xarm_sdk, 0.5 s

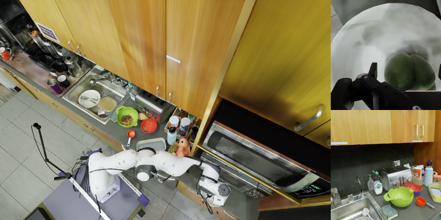R 443 -642 68, 16 2 -99, 94 -30 14, 88. Camera 65 -488 1566, 38 32 -87, 63 -77 0
arm.set_servo_cartesian([442.5, -642.3, 68.2, 171.7, -3.7, 72.9])
arm.set_gripper_position(850)

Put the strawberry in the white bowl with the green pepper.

arm.set_servo_cartesian([401.9, -559.8, 157.6, 168.9, -3.9, 80.2])
arm.set_gripper_position(540)
